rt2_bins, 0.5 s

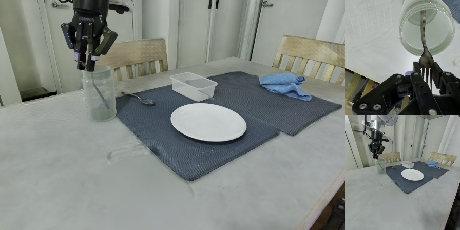R 719 322 158, -11 27 -96, -85 -53 -5, 22. Camera 180 517 321, 66 -58 -47, -64 -76 4

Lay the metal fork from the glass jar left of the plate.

0 124 134 163 128 128 128 255
